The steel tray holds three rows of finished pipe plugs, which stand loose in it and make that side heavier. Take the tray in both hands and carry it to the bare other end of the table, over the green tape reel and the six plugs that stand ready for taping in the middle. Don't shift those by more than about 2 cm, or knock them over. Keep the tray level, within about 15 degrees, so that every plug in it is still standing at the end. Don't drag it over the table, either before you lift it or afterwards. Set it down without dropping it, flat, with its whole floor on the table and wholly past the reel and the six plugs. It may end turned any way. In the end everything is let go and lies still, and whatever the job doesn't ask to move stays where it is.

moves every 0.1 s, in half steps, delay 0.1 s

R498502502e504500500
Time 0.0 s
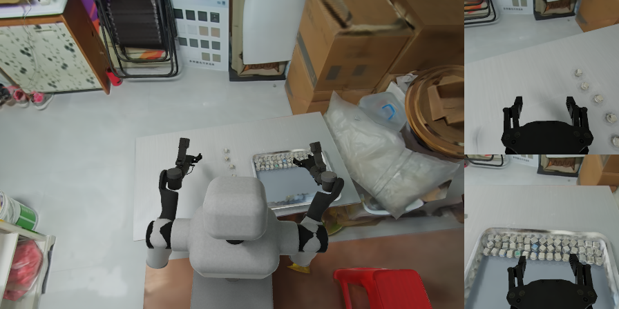C560 R594783408483560579597497523072e577774290 L455781413514558580599499483073e431773287

R494506508500494502500e516496503
R487516515498488502500e536492506
R485522521496484504500e552488509
R485530521494482506500e563482512
R495540520490482505500e573476513
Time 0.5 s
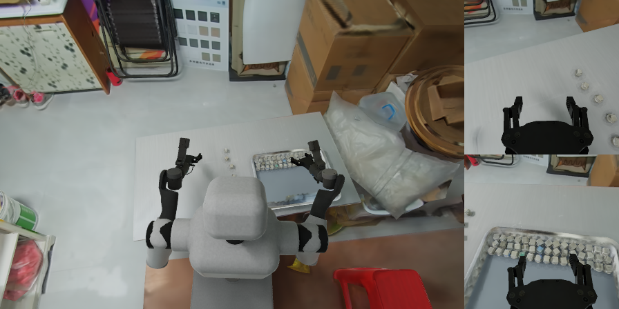C560 R591787412472560575594502533072e587771292 L455781413514558580599499483073e431773287

R507548514488484505500e579468515
R523550509486488505500e583460513
R544552503484492507500e585450513
R568550496482498507500e585442511
R595546492482508505500e582436509
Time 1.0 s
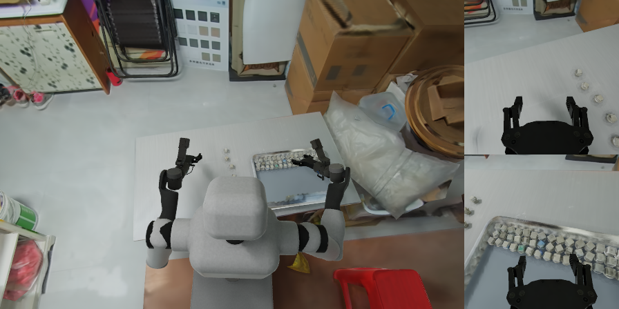C560 R598798414460566564590514541072e607761295 L455781413514558580599499483073e431773287

R615536489482514503500e574432507
R631526484484518501500e566430506
R639512483488522499500e558430502
R640502479490524497500e548434499
R632492478492524496500e540440498
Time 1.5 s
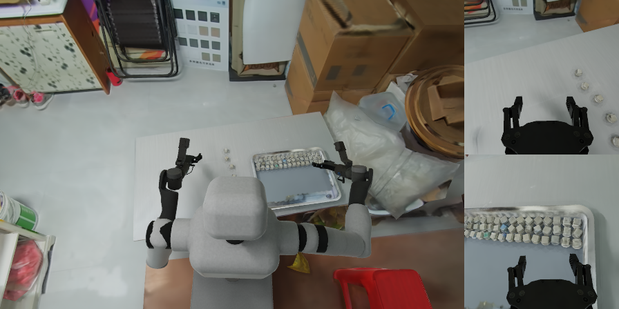C560 R630803410469572562595521523072e623745296 L455781413514558580599499483073e431773287

R615486481494522496500e530450500
R589486484496518496500e520464499
R553492489498510498500e512478499
R520498495e504490500
hold
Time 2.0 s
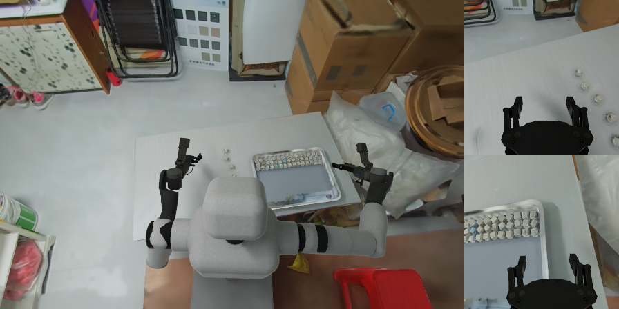C560 R649800407479575563598519510072e629736295 L455781413514558580599499483073e431773287

hold
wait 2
L508500502e502500502
L527496512502502494500e505502510
L557492524505504486500e509504521
L580488533507504480500e514504531
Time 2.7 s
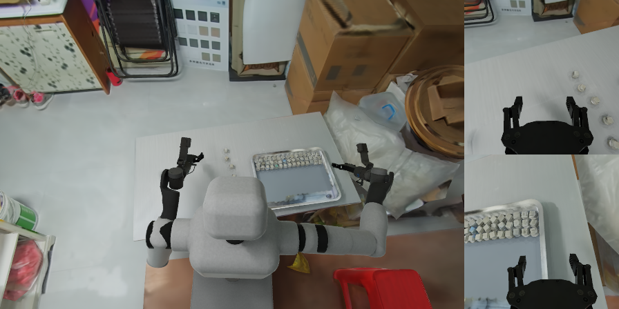C560 R649800407479575563598519510072e629735296 L460780415518556581598495482073e433774290

L604486537505504476500e518506539
L620486534504502472500e521504547
L632488530500502470500e525502554
L641498521494502470500e526500560
L644504511488500471500e528496564
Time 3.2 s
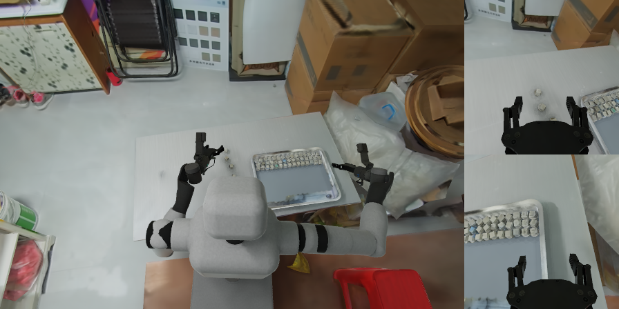C560 R649800407479575563598519510072e629735296 L487778422530549582594472481073e437774299

L641518495479498477500e530494566
L633530480473498482500e530490566
L624544466471500490500e528486564
L607554455468500498500e526484560
L588560443466498504500e525482556
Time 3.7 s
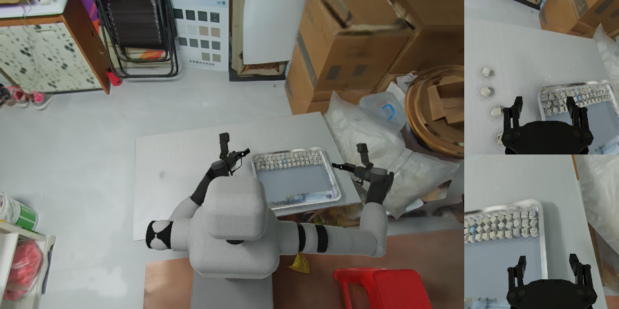C560 R649800407479575563598519510072e629735296 L523788416537563568588453496073e444772316

L566558438467498508500e523482550
L548554439471500512500e519482541
L531546448475500512500e516484535
L518532461481500511500e512488525
L507518478490500507500e507492514
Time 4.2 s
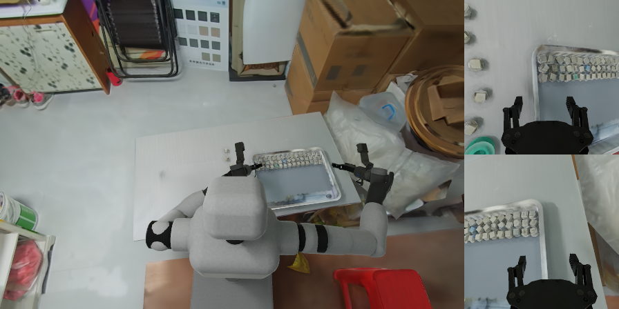C560 R649800407479575563598519510072e629735296 L534801402530581551592461508073e449768326

L504506492e502496506
hold
hold
hold
hold
R494516508500498500472 L502514502500498502471
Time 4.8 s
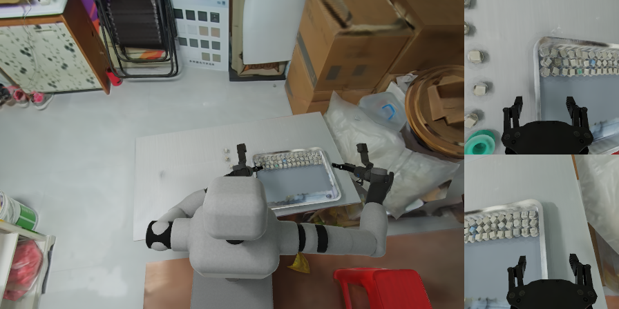C560 R649800407479575563598519510072e628736297 L535803400528583548592463509073e450767328

R487532515500498502472 L504530504498496506471
R476554525500496506483 L506546506495494510482
R474564532500494504500 L505554510493494510500e516486525
R472568536 L511558511496496506500e508484527
R474566536 L511556517
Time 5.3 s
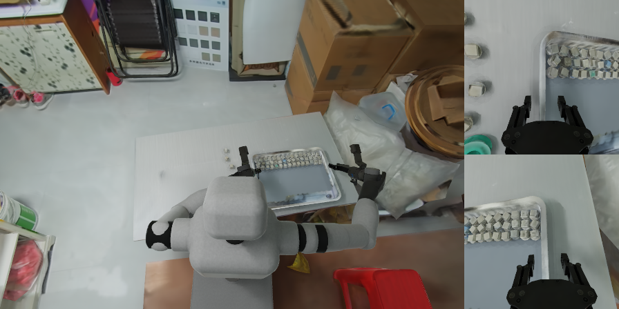C560 R645813413475574562597520514045e624741305 L536814402521586546594469515045e454766330

R480552527 L511544511
R485538519 L508532506
R493524514 L506520504
R491518509 L504514502e495488518
R496508506498500502460 L502506502500500500460e493488518
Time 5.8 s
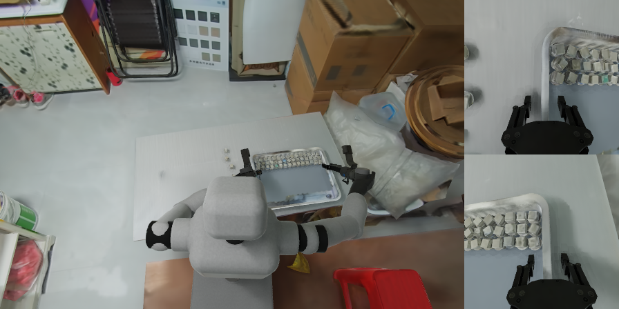C560 R642822418475574562597521514045e619745314 L539823403521586546594469515045e455765332

R496504502498500502460 L496500508502502502460
R498500502500500502470 L498500502500500500469
R500502500500500500488 L498500500500500500487
R500502500500500500487 L498500500500500500487
R500502500500500500487 L498500502500500500487
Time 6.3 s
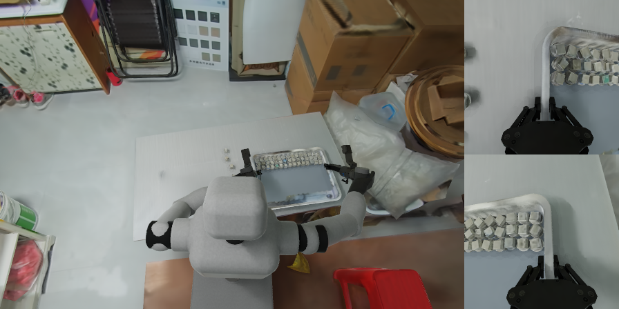C560 R641823418474574562597522514014e619744315 L539822404521586546594469515014e455763334

R500494500 L498492502
R500484500 L498482502
R500464500 L500464502
R502448502 L502450506
R504446504 L501448508e488480527
R502450504 L502452506e486476531
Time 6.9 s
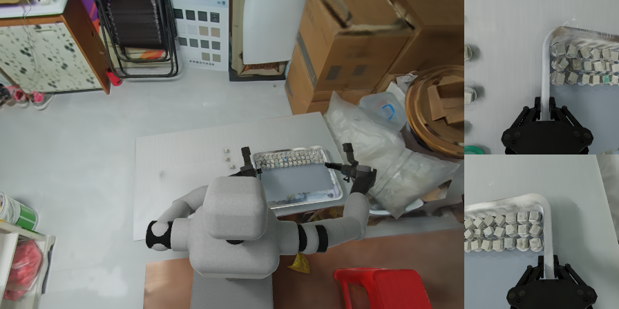C560 R641817418474575561597522514014e621743312 L538816403521587545594470515014e454763335

R500468506 L499468510
R502484504 L500486508
R500494502 L500496504
R502494502 L500496504
R502494502 L500496504
R502494502 L500496504
R502494502 L500496504
R502494502 L500496504
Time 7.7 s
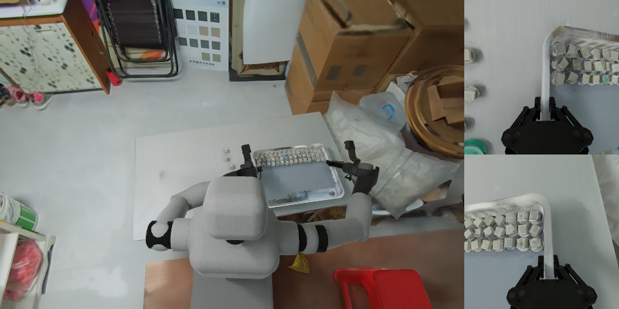C560 R641812418474575561597522514014e622742310 L538812404521587545594469514014e452760338

L500496504
hold
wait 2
R486494499 L484494501
R470488498 L468488500
R444484497 L442484498
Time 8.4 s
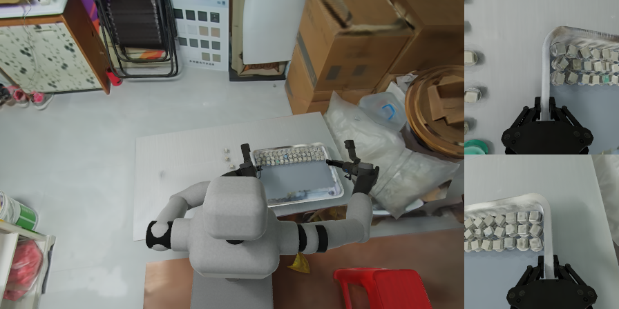C560 R639810419474574562597522514014e622743308 L537810404521586546594469514014e450760338

R426482493 L426482497e426488505
R400484494 L400486496e400482498
R382488493 L380488497
R372496492 L372498496500502502490
R374500490 L372502494
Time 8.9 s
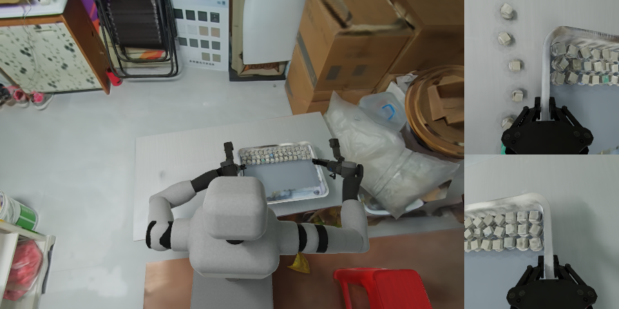C560 R616807417475575562597522513014e620748299 L514806404522586546594469514014e429757336

R372500490 L372504490
R372498490 L372504488
R372498490 L372504488e401446452
R372498490 L373504486e407436448
R371498488e450536497 L371504484
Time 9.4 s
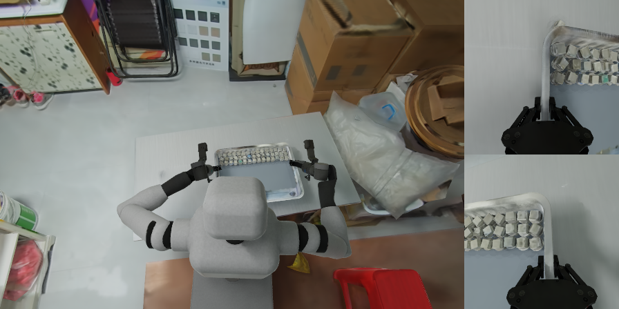C560 R585807415475575562597521513014e607761296 L482806402523586546594468513014e403747324

R371500488e450530501 L371504482
R371500486 L371506482
R369500486 L371506480
R369498486 L369506478
R369498484e443520510 L369506476498496502490
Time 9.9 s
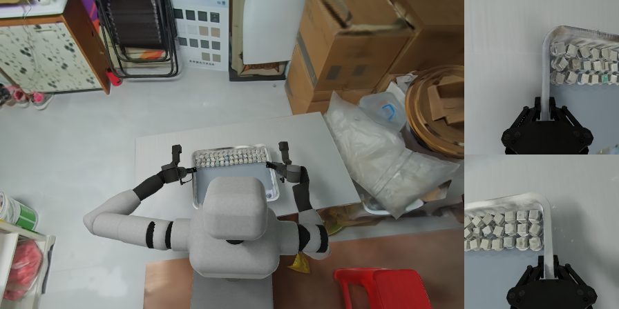C560 R553807412475575562597521513014e591770296 L450806399523585547594468513014e385728309

R369498484e449514513 L371508476498496504490
R369496484 L371508476
R367494484502496500490 L369506474496496502490
R367496484500494502490 L370506472496496502490
R367496482e446504525 L370508470
